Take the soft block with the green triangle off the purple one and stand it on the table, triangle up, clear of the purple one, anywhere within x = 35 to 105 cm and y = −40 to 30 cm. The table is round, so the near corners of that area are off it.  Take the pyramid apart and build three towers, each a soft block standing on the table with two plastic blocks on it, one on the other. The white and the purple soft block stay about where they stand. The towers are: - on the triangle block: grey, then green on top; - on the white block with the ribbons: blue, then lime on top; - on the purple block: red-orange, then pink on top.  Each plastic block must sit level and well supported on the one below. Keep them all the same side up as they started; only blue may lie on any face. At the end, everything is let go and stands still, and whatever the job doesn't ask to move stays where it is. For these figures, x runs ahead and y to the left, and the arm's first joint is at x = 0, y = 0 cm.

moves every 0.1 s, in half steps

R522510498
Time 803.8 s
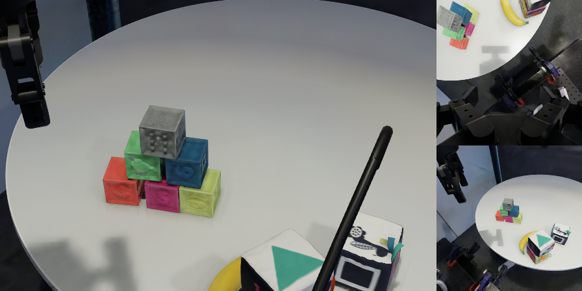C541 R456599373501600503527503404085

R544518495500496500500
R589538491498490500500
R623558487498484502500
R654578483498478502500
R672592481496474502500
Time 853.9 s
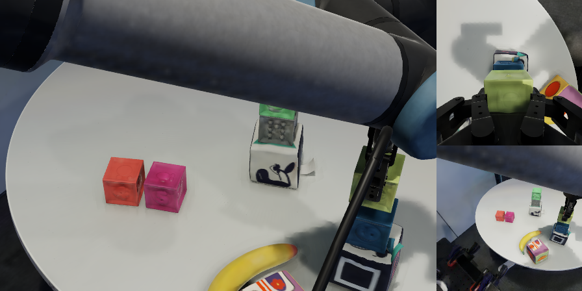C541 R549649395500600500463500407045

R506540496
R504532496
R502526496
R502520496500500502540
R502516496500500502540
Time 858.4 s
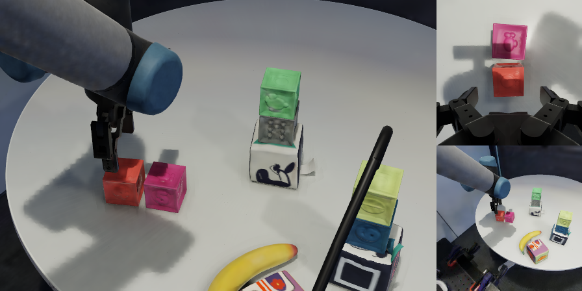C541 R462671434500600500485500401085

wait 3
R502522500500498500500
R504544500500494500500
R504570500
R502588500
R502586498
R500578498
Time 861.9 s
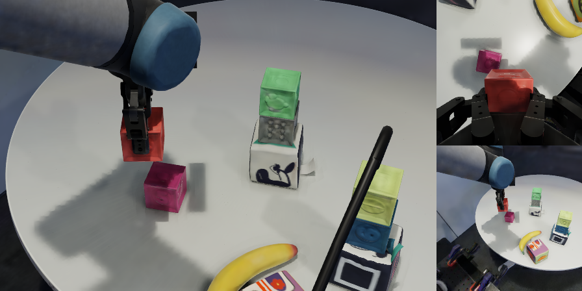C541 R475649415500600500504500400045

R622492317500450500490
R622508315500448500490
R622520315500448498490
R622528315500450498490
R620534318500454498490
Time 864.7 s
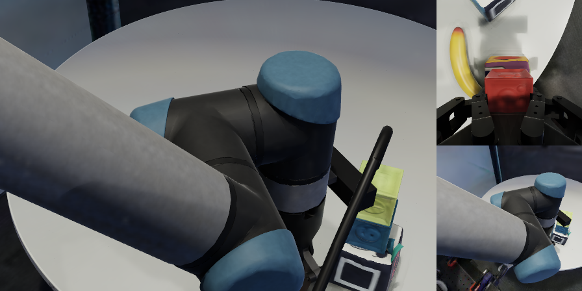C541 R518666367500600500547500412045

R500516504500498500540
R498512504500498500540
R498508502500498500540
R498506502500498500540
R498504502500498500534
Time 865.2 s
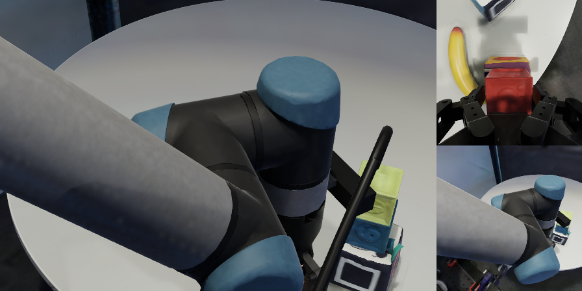C541 R518667367500600500547500412066

R498504502500498500519
R498502502
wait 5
R500476500
R500452500
R498414506
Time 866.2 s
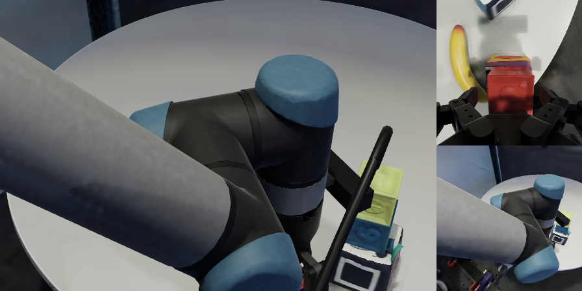C541 R517666368499600500548500412085

R497382512
R481382539500508498500
R463394565500516498500
R440430604500528498500
R422464635500540498500
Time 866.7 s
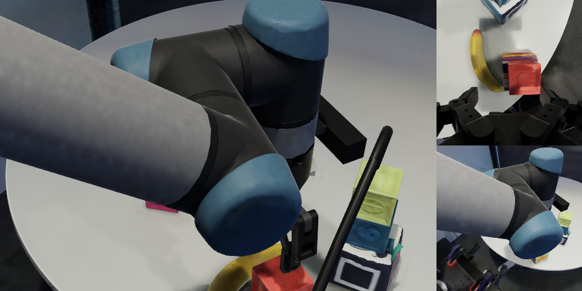C541 R513652375499600500543500410085

R408500656500550498500
R401526667500558498500
R399548671500562498500
R397562671502566498500
R399570671502566498500
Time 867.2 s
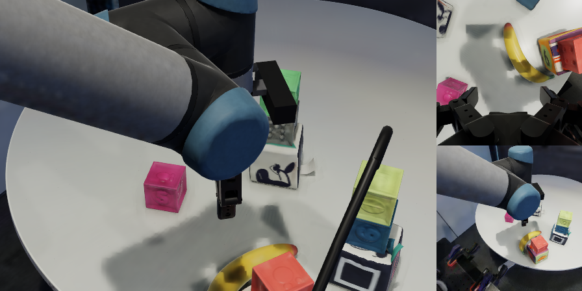C541 R498657399500600499515500401085

R399576671502566500500
R401576667502560500500
R404574663500556500500
R415562642500544500500
R429550621500534500500
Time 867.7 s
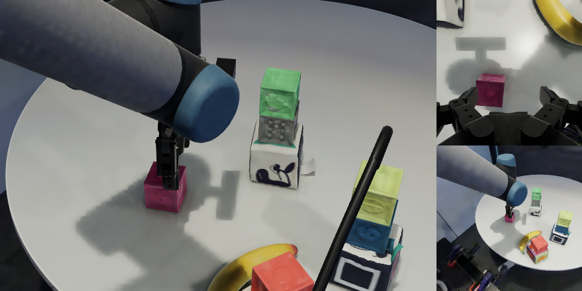C541 R483668423499600500485500401085

R452532585500522498500
R472518554500512498500
R486508531502506498500
R497502518
R501498510
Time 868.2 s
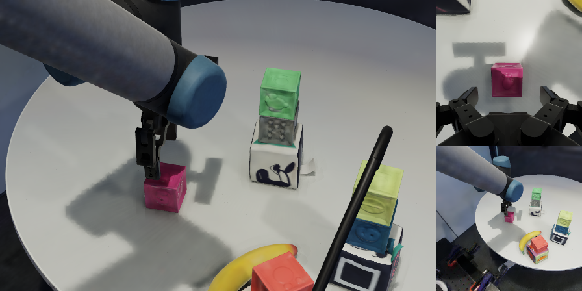C541 R478671431500600500479500402085

R504496506
R504496504
R502496502
R502498502
hold
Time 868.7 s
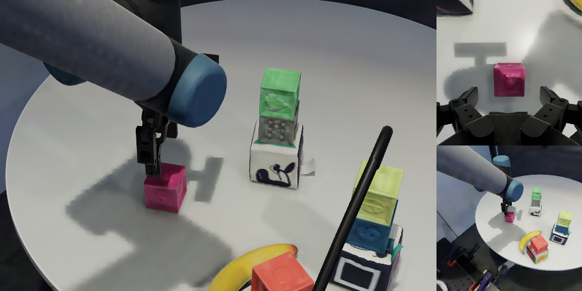C541 R478671431500600500478500402085

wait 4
R500524498
R502546498
R502572498
R500592496
R498590496
R498582494
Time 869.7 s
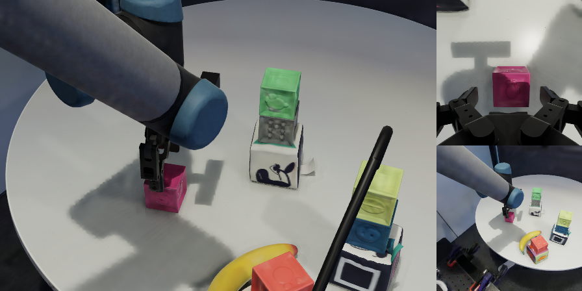C541 R479680432500600501478501402085

R498564494
R498550494
R498534494
R498522494
R498514494498502502487
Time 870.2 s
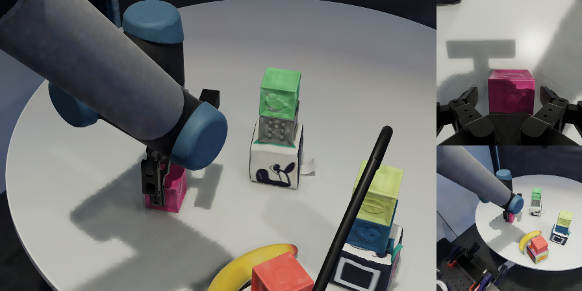C541 R479687432500600501478501402085

R498508494498502502487
R498506496498502502460
R498502496498502500460
R500500498500500500460
R500498498500500500460
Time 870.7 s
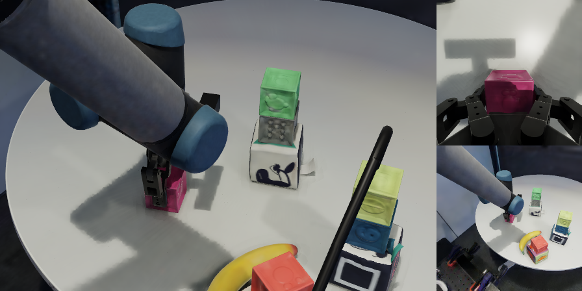C541 R478688431500600500478500403052

R500496500500500500460
R500496500500500500460
R500496500500500500460
R500496500500500500460
R500472500500500500460
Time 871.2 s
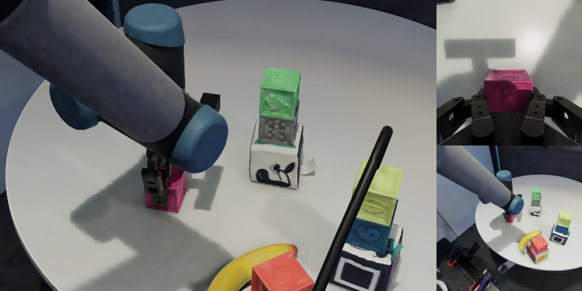C541 R478688431500600500478500403046

R500448500
R509420485
R522398470500504500490
R545380439502518498490
R561370410502532498490
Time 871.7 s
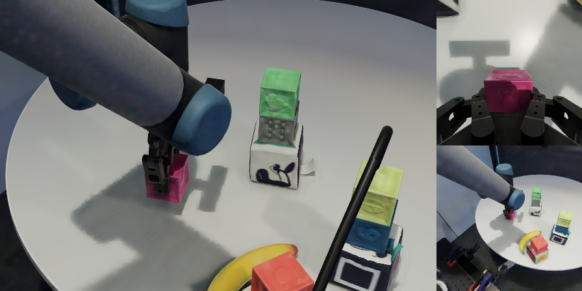C541 R481677427499600499475499403045

R577366383502550498490
R586366366502562498490
R591372354500574498490
R594376349500582498490
R596384343500584498490
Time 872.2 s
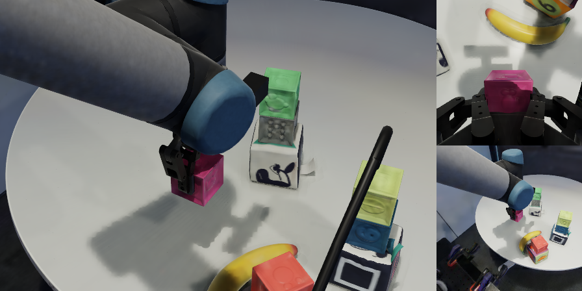C541 R493659408499600499445499416045

R598388339500586498490
R600402337500578498490
R598414337502572498490
R587438358502556498490
R573458377502544498490
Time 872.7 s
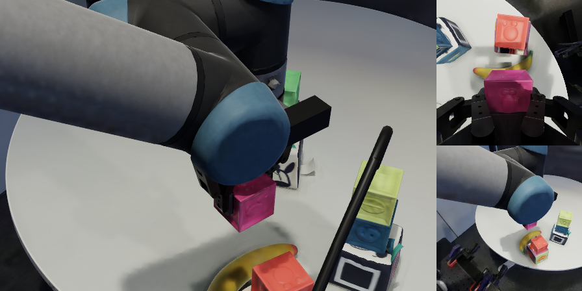C541 R508646384499600500417499444045

R550472416500528498490
R532482448500516500490
R516488473500508500490
R509490487
R506490494
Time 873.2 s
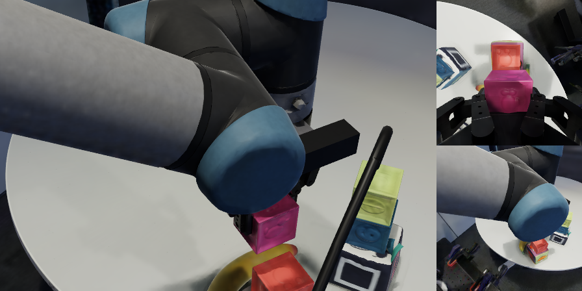C541 R513645375499600499412499452045

R504490498
R504490500
R504492502
R502494502
R502498502
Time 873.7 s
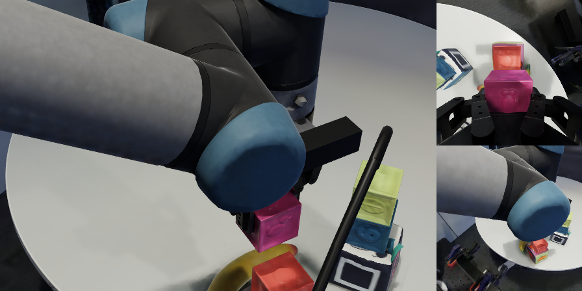C541 R513643375499600500412499452045

hold
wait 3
R516510471500498500490
R534520442500496500490
R534538442
R526556452
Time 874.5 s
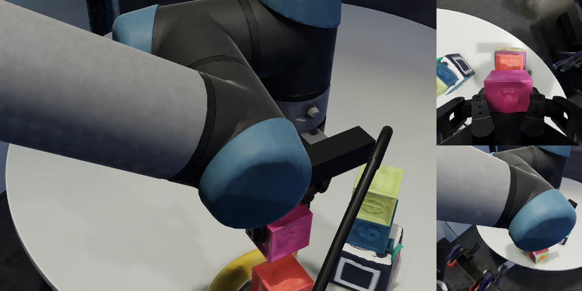C541 R516644371500600500413500451045

R514560469
R505562482
R501552490
R498544494
R496534496
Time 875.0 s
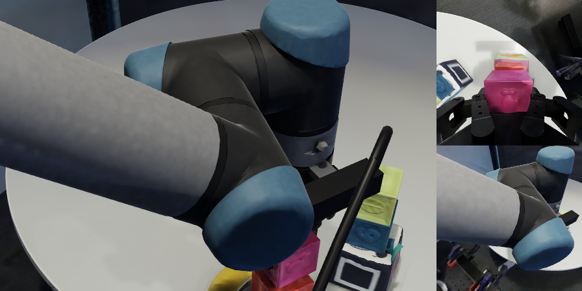C541 R518652368501600500413501450045

R496528496
R494522496500500502540
R494518496500500502540
R494514496500500502540
R494512496500500502540
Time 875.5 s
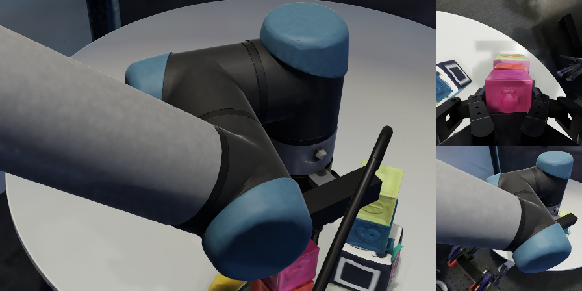C541 R518654368501600500413501450060

R496510498500500502533
R496508498500500502518
R496508498
R496506498
R498504498
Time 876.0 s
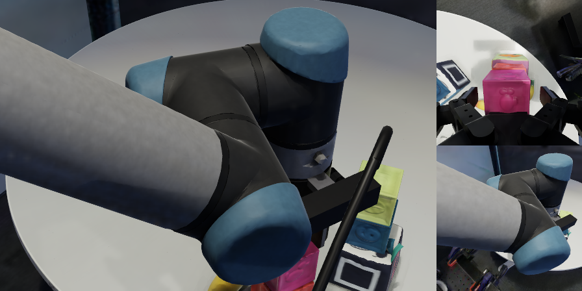C541 R518655368500600500413500450085

hold
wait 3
R500470500
R500442500
R495412512
R490386523
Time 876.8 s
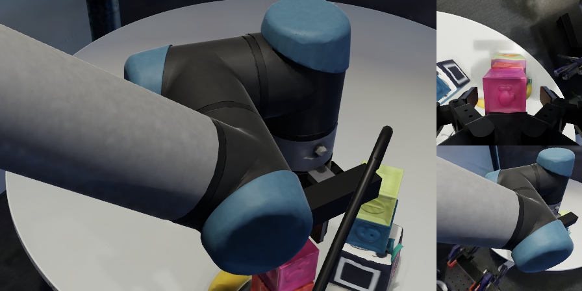C541 R517650368499600500413499450085

R469372560
R449364596
R428374629
R412384652
R417414644
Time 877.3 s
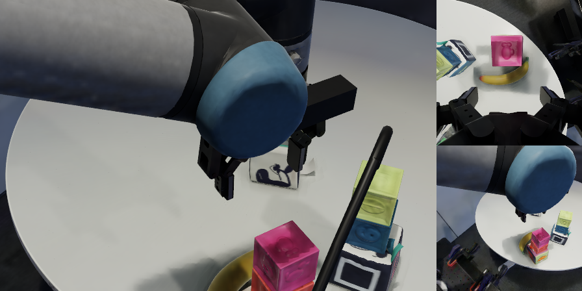C541 R510633382499600500413499450085

R424442631
R445464594
R463478561
R479488535
R491492519
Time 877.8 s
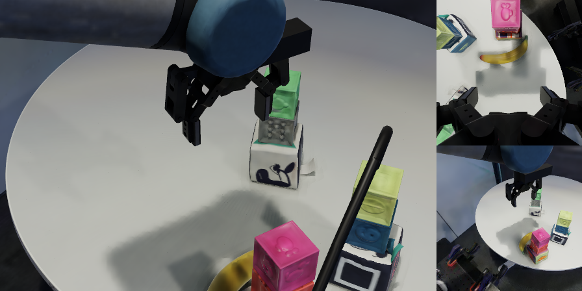C541 R502628395499600500413500450085

R495494512
R497494508
R500496504
hold
hold
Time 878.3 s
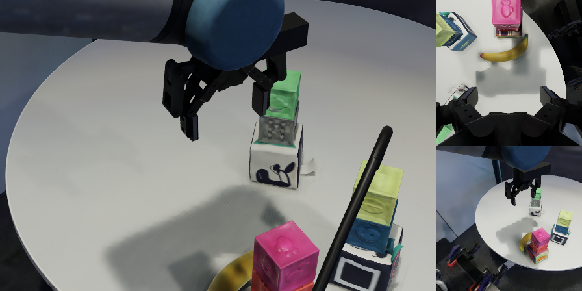C541 R501627396500600500413500450085

hold
hold
hold
hold
hold
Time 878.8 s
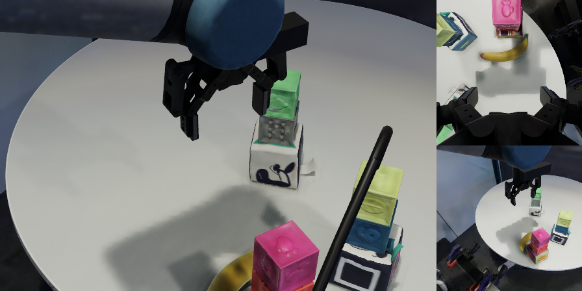C541 R501627396500600500413500450085

hold
hold
hold
hold
hold
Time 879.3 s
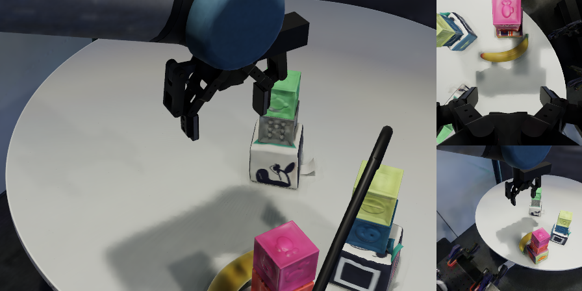C541 R502627396500600500413500450085

done
